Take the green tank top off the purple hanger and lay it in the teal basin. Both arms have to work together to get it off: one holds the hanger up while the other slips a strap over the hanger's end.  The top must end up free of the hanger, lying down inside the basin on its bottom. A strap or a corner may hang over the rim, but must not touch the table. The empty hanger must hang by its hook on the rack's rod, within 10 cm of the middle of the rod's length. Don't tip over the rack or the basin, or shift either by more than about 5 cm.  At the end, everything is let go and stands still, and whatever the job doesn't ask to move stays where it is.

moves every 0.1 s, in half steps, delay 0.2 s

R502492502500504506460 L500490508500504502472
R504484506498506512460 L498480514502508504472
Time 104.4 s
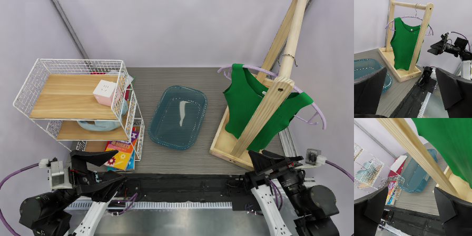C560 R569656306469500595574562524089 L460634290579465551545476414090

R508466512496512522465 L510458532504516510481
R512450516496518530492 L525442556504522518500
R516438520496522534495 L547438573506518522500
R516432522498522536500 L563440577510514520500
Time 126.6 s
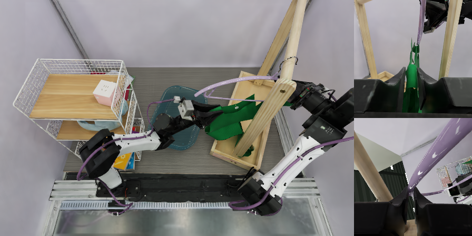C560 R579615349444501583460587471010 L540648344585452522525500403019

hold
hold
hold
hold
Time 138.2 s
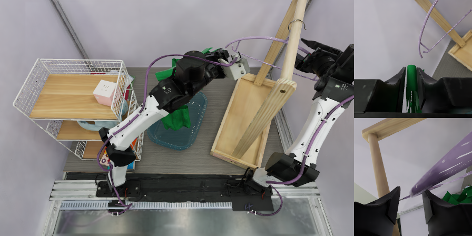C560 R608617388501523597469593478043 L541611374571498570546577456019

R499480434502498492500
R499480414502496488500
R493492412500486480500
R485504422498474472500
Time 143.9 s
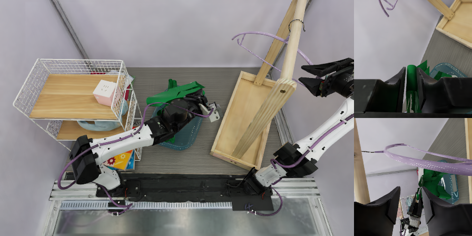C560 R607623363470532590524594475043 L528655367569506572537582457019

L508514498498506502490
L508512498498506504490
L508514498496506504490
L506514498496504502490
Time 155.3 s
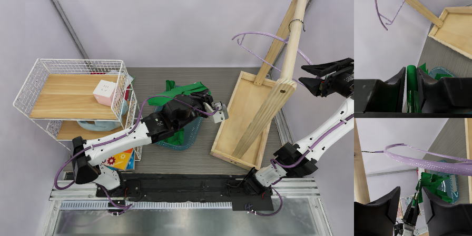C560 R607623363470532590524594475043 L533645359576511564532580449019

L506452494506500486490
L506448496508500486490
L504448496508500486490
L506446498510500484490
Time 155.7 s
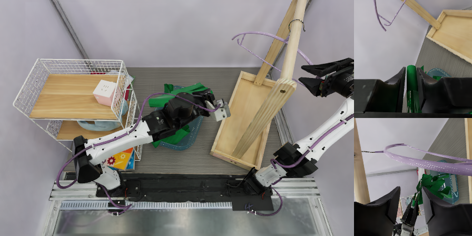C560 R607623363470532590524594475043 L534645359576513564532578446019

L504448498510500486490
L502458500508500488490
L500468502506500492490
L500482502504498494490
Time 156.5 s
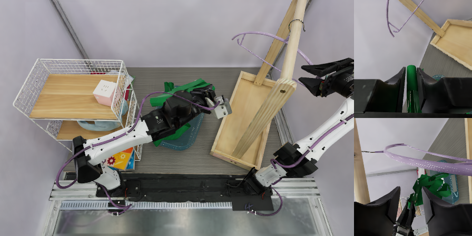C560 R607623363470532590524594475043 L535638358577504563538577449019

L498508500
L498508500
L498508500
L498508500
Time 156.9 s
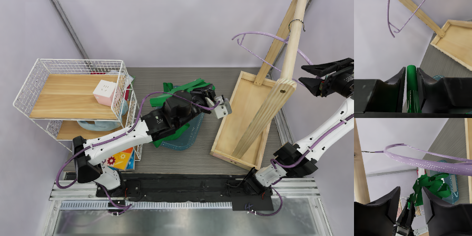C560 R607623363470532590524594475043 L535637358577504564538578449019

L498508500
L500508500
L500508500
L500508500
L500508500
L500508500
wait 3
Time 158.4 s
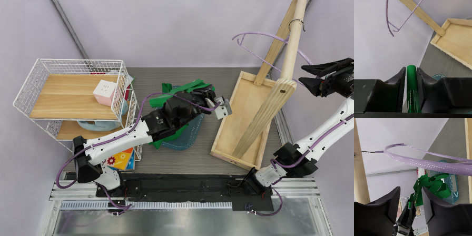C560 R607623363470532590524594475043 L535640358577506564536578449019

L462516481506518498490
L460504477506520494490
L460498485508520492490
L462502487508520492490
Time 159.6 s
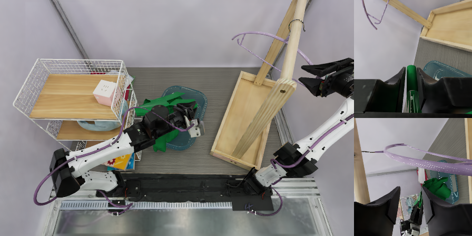C560 R607623363470532590524594475043 L520659352586513550519583447019

L486492496504508494490
L488490496504508494490
L488494496504508494490
L488496498504508496490
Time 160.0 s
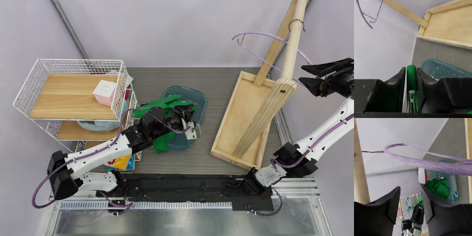C560 R607623363470532590524594475043 L518661351587513548517583447019

L490494500502506496490
L494490500502506496490
L498486500502504494490
L498486500502504494490
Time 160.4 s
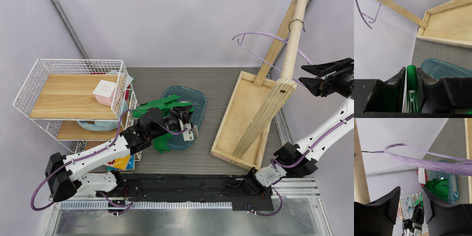C560 R607623363470532590524594475043 L517662351587513547516583447019

L498486500502504494490
L498486500502504494490
L498486500502502494490
L498488500
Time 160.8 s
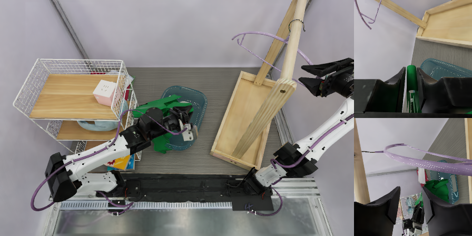C560 R607623363470532590524594475043 L517662351588513546516583447019

L500492500
hold
hold
hold
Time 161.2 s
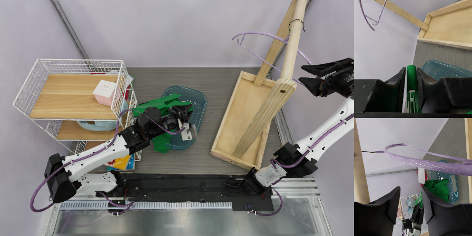C560 R607623363470532590524594475043 L517661351588510546518584448019

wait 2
L504506502500500504490
L508510502502502508490
L518520506506504516490
L530528508510506522490
L538536509512508528490
L538530509514508528490
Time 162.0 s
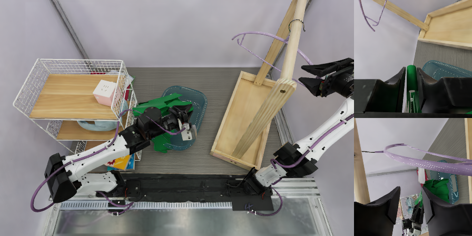C560 R607623363470532590524594475043 L518663352588512545515585449019

L532516506514508522490
L528508502512508518490
L526504498510508516490
L526504498508508514490
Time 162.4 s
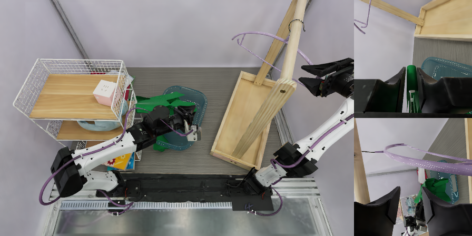C560 R607623363470532590524594475043 L521668354587520544504588452019

L526504498508506514490
L524504496508506512490
L524502496508506512490
L522502498508506512490
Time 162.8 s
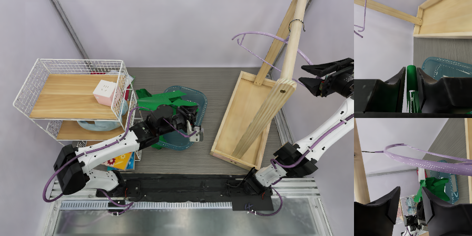C560 R607623363470532590524594475043 L523670355587523543499589454019

L518498498506504510490
L514496498506502508490
L512494496504502506490
L512492496504502504490
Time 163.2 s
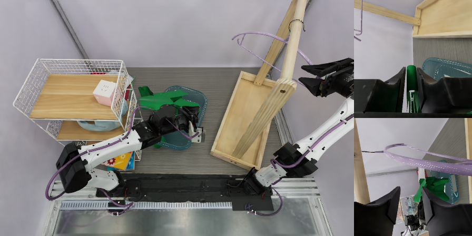C560 R607623363470532590524594475043 L525671355587525542496589456019

L510492498
L510492498
L510494498
L506500498
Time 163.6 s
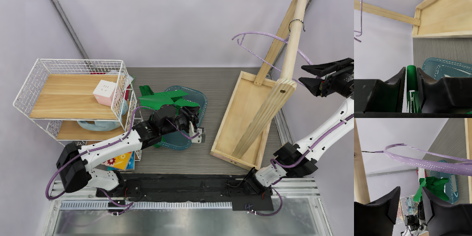C560 R607623363470532590524594475043 L525670355587525542495590457019

L500504500
L498506502
L498502504
hold
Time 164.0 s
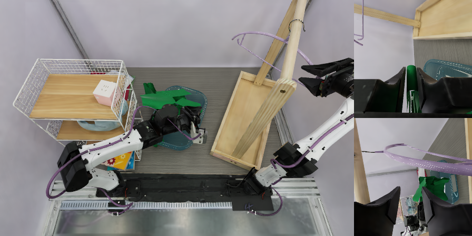C560 R607623363470532590524594475043 L526670354588526541494590457019

hold
hold
hold
hold
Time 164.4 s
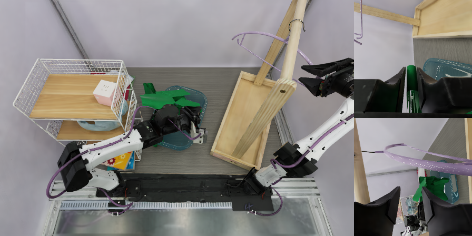C560 R607623363470532590524594475043 L526671354587526542494590457019

L500490500
L502482498
L504462496500502498490
L506446492
L510436486498502496490
L514436482496502496490
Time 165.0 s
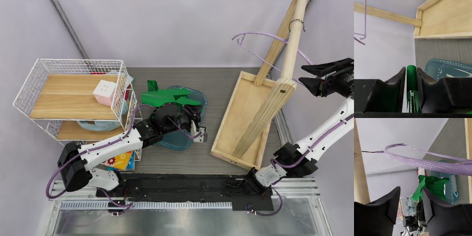C560 R607623363470532590524594475043 L527665355587524542495591458019

L520444478492502494490
L522450476490500494490
L526456474490498492490
L526456474490496490490
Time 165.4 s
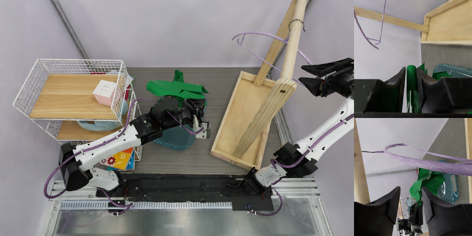C560 R607623363470532590524594475043 L530653352589520540498591458019

L520466480490496490490
L512476488492494492490
L504490496492494496490
L500498498494496498490
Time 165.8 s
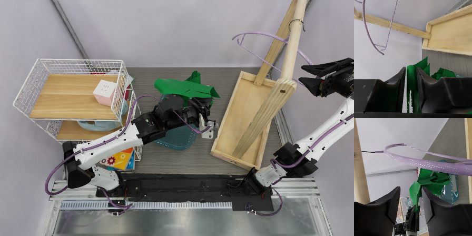C560 R607623363470532590524594475043 L534646348590517539502590456019

hold
hold
hold
hold
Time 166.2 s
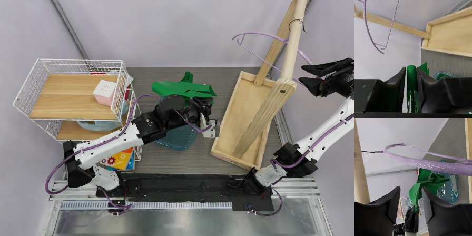C560 R607623363470532590524594475043 L534646348590518540502589455019

hold
hold
hold
hold
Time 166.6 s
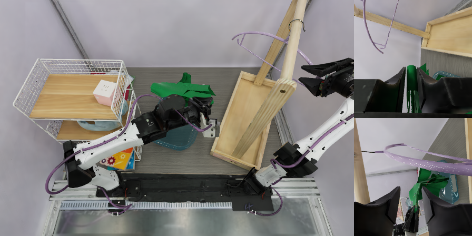C560 R607623363470532590524594475043 L534646348590518540503589454019

hold
hold
hold
hold
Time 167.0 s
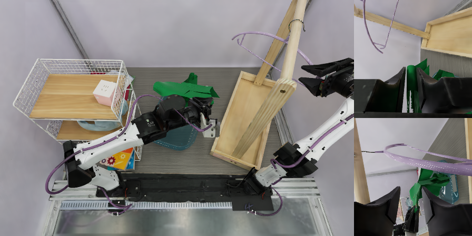C560 R607623363470532590524594475043 L534646348590518540503588453019

hold
hold
hold
hold
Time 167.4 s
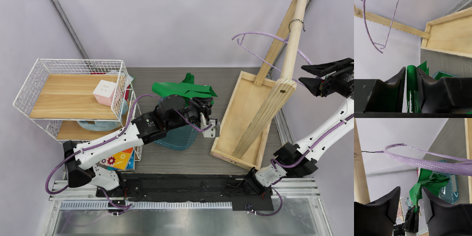C560 R607623363470532590524594475043 L534646348590518540503588453019

hold
hold
hold
hold
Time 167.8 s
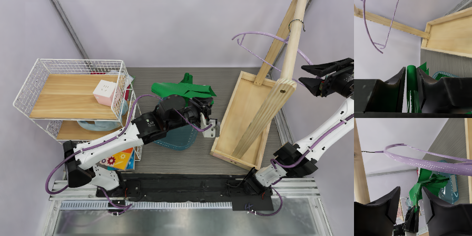C560 R607623363470532590524594475043 L534646348590518540503588453019

hold
hold
hold
hold
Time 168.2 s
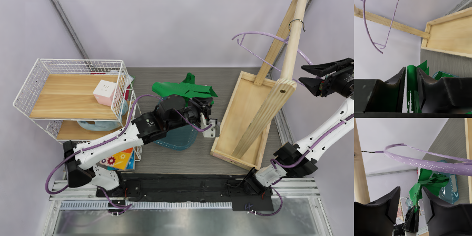C560 R607623363470532590524594475043 L534646348590518540503588453019

hold
L496506502
L494512502
L484530504
L476546506
L464552508
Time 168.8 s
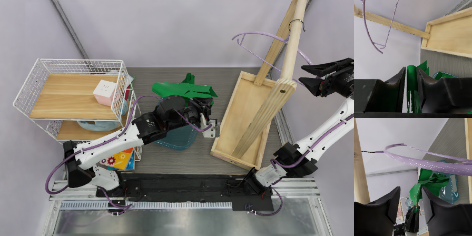C560 R607623363470532590524594475043 L534648348590518540503588453019

L458546511502498498490
L452538515
L452534515504498498490
L452534513
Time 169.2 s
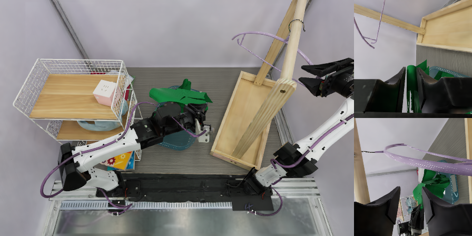C560 R607623363470532590524594475043 L528657348588520542502588452019

L452536513506500500490
L454544509
L458550507502500504490
L464554504
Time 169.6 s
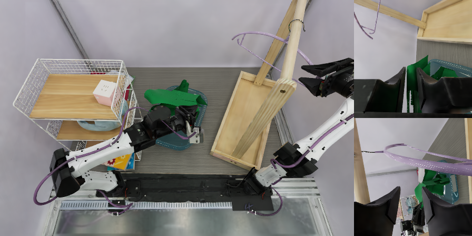C560 R607623363470532590524594475043 L520662350587518546505589455019

L470556502498502506490
L478556502496502508490
L484556500494502508490
L486556498492502510490
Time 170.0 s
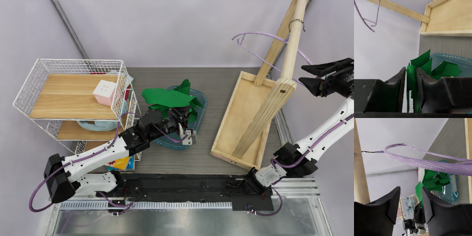C560 R607623363470532590524594475043 L514665351586515548508591459019

L486558498490502510490
L484562498488502510490
L486562500488502512490
L486564500488502512490
